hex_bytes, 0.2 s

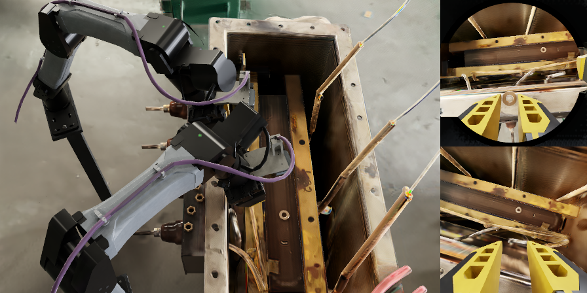R 66 821 398, 42 90 12, 27 1 -96, 33. L 9 807 547, 46 89 -2, -8 2 -100, 22. Camera 1702, 0 86 51, 100 0 0

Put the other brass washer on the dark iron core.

75E7DE73980A8007EDA618BD7EC8E87D7825860FFF
